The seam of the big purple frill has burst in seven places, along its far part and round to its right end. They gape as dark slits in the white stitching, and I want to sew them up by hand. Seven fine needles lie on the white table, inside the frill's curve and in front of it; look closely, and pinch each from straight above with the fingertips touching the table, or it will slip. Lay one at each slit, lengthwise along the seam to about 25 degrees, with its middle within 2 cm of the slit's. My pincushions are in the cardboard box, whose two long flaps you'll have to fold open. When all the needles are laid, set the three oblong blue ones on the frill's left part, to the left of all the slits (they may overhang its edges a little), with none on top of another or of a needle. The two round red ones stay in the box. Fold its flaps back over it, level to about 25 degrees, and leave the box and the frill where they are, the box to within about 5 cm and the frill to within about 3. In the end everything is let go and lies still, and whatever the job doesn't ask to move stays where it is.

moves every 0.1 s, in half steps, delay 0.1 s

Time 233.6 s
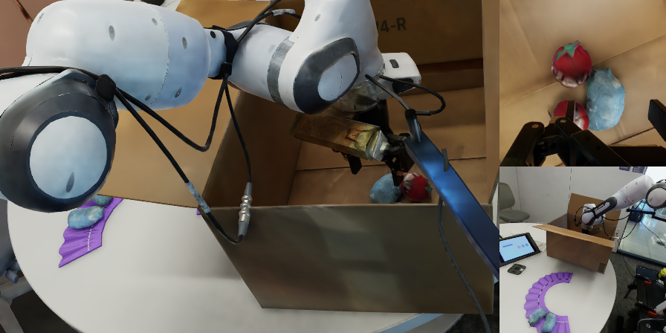C543 R473702429493600493420498560075e408578356

R510544500498496496500
R512560500
R514570503
R516568505
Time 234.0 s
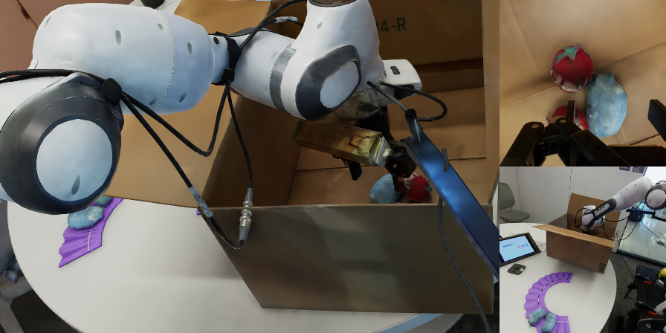C543 R472706428492599493419498559075e408579357

R518562507
R520550511
R522540513
R520532513
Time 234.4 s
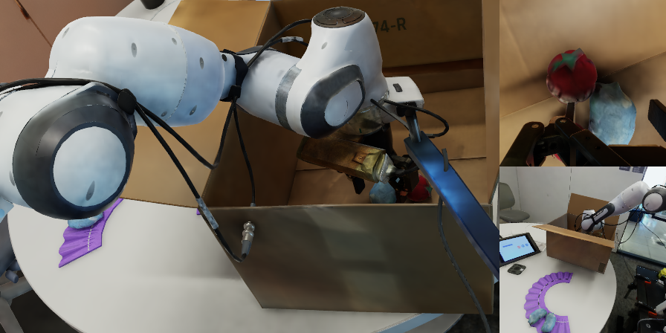C543 R472714427493599492419499559075e409583358

R520528511
R520522511
R520520511
R520516511500498496460
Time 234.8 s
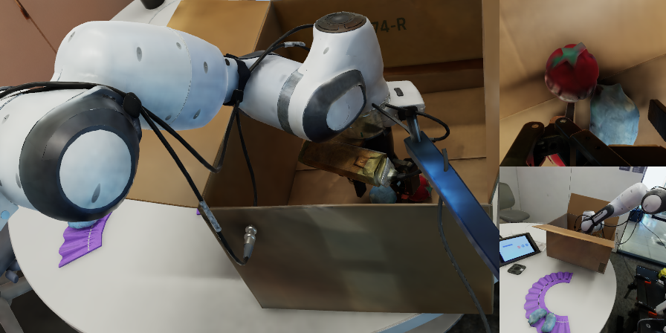C543 R472715427493599492419499559075e409584358

R520516513500498496460
R520516511500498496460
R520516511500498496460
R516516509500498496460
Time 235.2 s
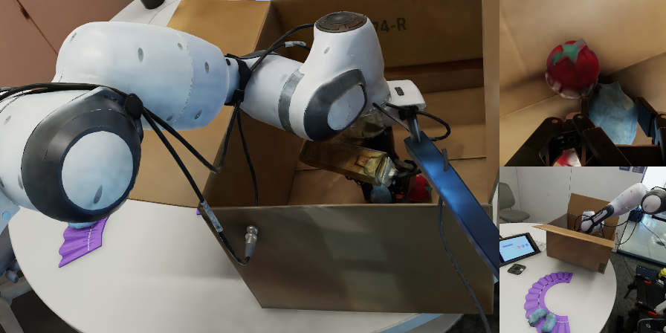C543 R472715428493599492419499558046e410585358

R512514506500500498460
R508510504498500498461
R504510500498502500461
R500510498498502500461
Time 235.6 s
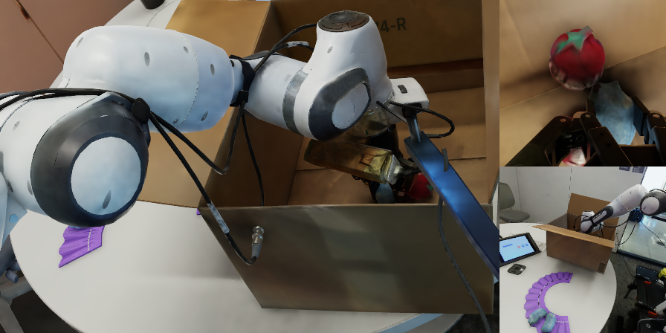C543 R474716429495600493418500557039e410587358

R498510496
R496510496
R496510496
R496510496
R498498496
R498486496
R498454496
R498424496
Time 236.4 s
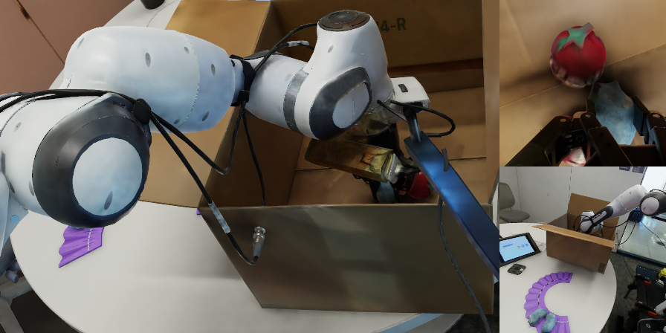C543 R475716429495600493418500557039e410586358

R496380496
R490340492
R487360485
R483396479496504504490
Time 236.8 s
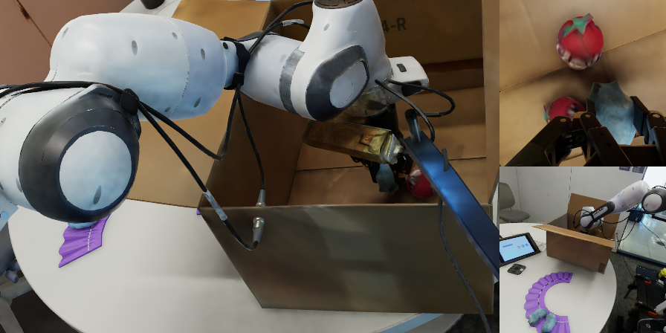C543 R477702432496600494418500557039e410582357

R479440471494504504490
R477470469494504504490
R477480471494502502490
R479478475494502502490
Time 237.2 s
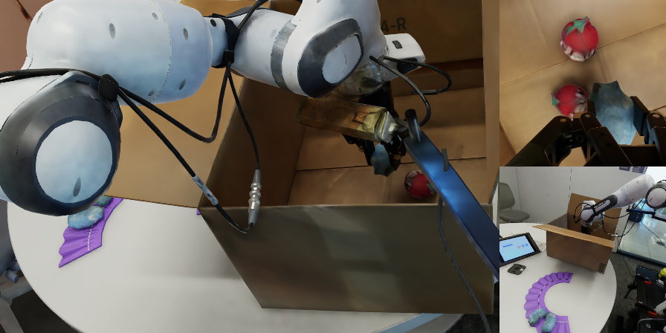C543 R476698431495600494418499557039e409577355

R483474479
R485476485
R488484490
R494494494
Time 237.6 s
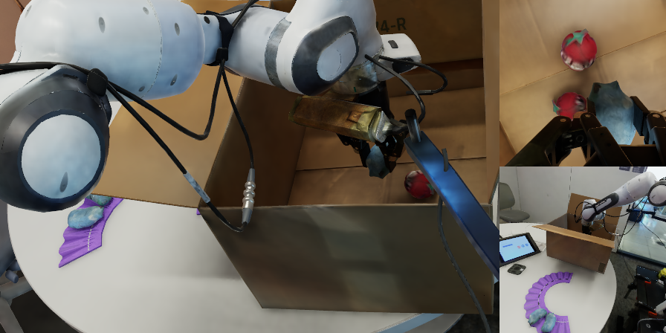C543 R474694429494600492418500558039e408575355

R498504498
R502508500
R504508502
R506506504
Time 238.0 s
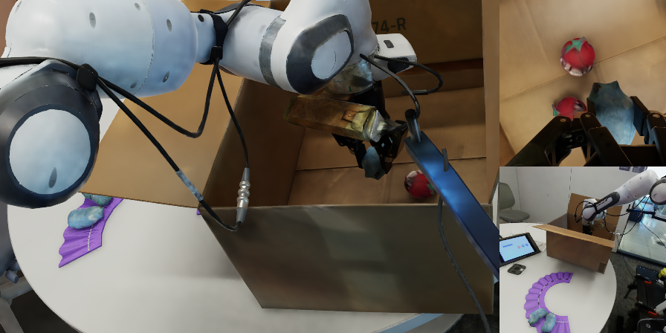C543 R473694428494599491418500558039e407573354

R506504506
R506504508
R506504508
R506504508
R506504508
R506504506
R504504506
R504502504
R502502502
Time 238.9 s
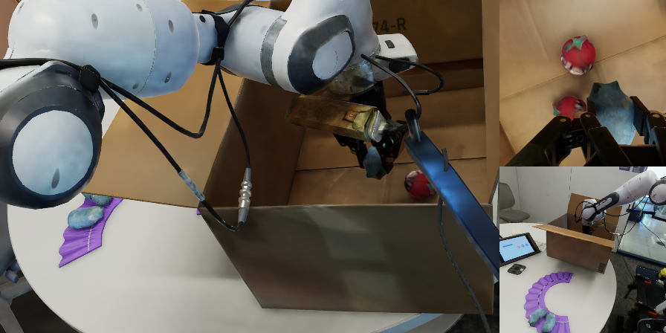C543 R474695429494599491418500558039e407574355

hold
hold
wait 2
R492452502502504500490
R484406501502508500490
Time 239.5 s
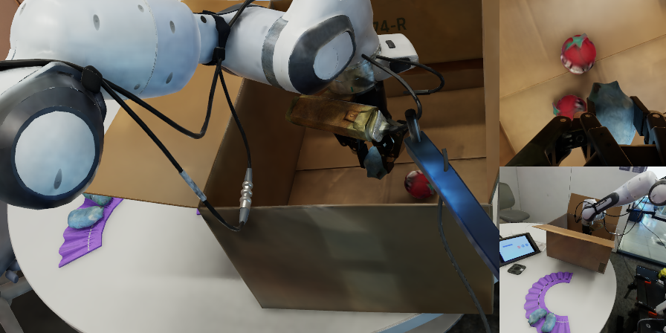C543 R474695429495600492418500558039e406573354

R468364501500512500490
R450336496498514502490
R434328490498516502490
R427332483496518504490
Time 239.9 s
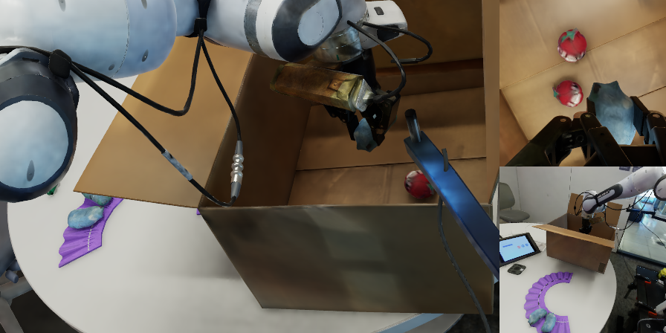C543 R473679433495600494421500562039e404567352

R425342477496520504490
R425348475496520504490
R421354475496520502490
R417358477496520502490
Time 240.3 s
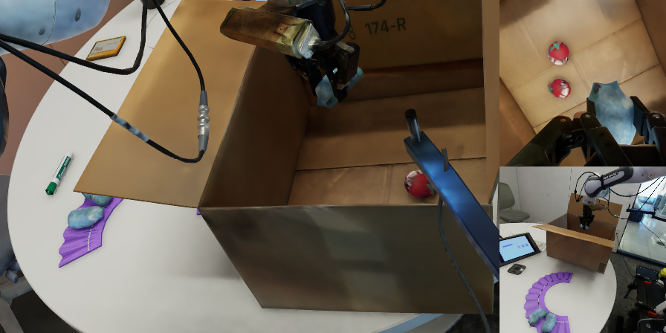C543 R464652434494600495428500569039e396555346

R405364478496522502490
R395370480496522502490
R379386481496524502490
R369398481496524502490
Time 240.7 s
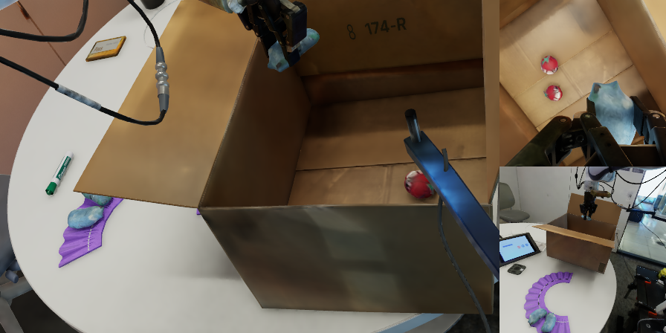C543 R451631436494600495436500577039e389547340

R373424481496520502490
R381444479496518502490
R389460478496516502490
R417476475496512502490
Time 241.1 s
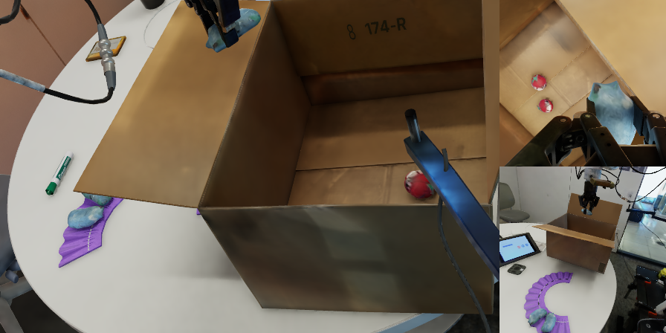C543 R436621437493600496443500582039e383541336

R417484477496510502490
R411486479496512502490
R399486480498512502490
R415488481498510502490
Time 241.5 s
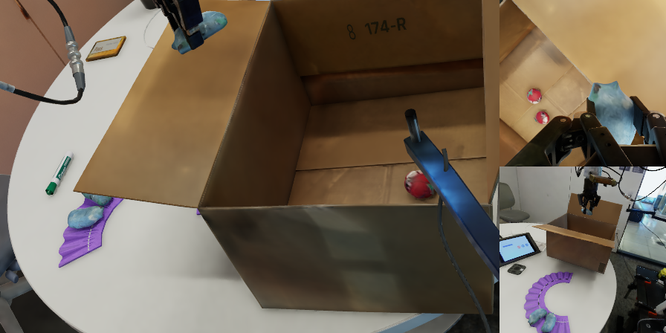C543 R423619438492600495448500585039e378539332

R413490481498510500490
R411494483498510500490
R401496484498512500490
R419498485500510500490
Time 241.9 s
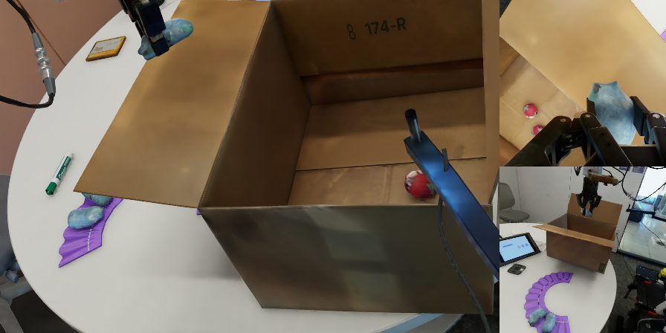C543 R411617438492599495452501588039e375537330

R418500487500510500490
R416502489502510498490
R406506492502512498490
R422504491502510498490
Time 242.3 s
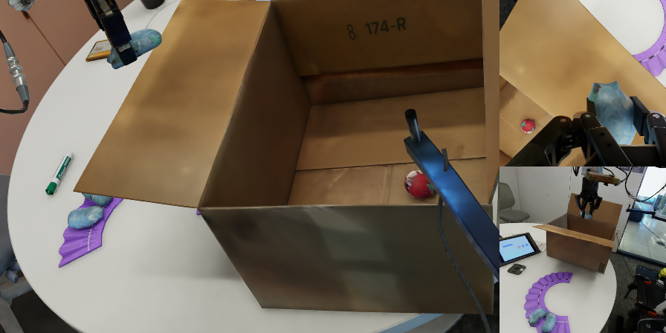C543 R399618439491599494457502590039e372536328

R420510491502510498490
R420514491504512498490
R412520493504512498490
R428516491504510498490
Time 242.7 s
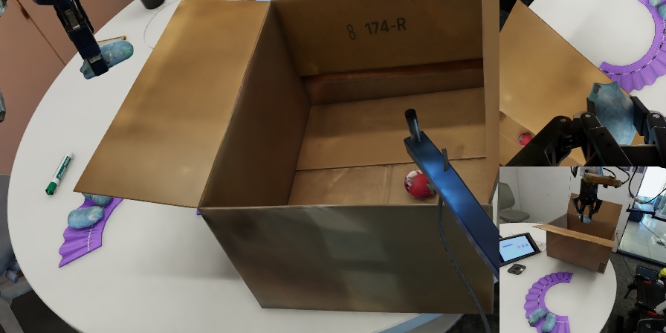C543 R389619439491599494460502592039e370535327

R426522491502510500490
R424526491502512500490
R416534493504514500490
R430528491504512500490
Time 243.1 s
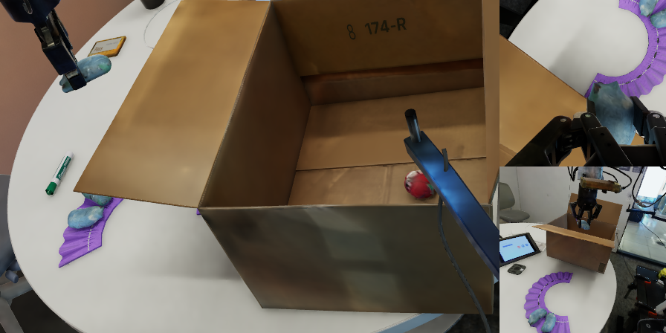C543 R376623440491599495466502594039e368535327

R428534491504512500490
R428540491502512500490
R422548493502514500490
R438540494502510500490
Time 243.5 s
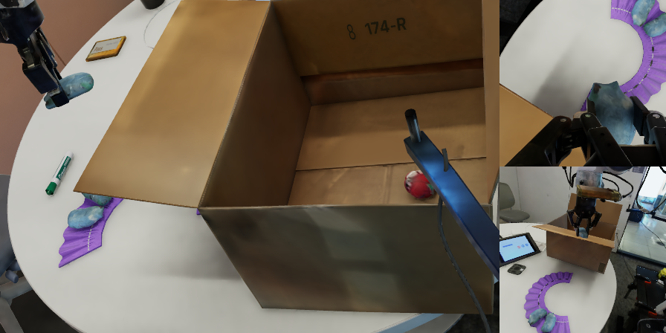C543 R366629441492600495471502596039e366535327

R438548496502512500490
R440556498502512500490
R436568500502514500490
R448556498502510502490
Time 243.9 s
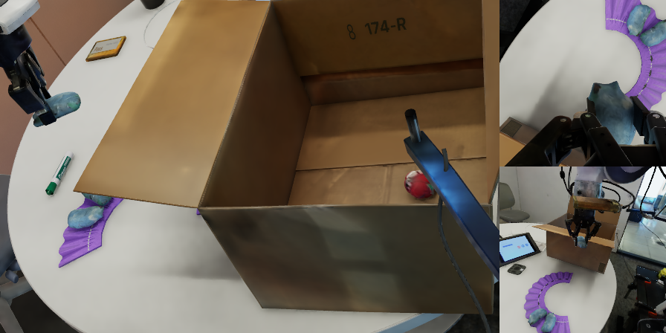C543 R357636441492600496476502597039e364535329

R448562498502510502490
R450566500502512500490
R444574500502514500490
R454560498502510500490
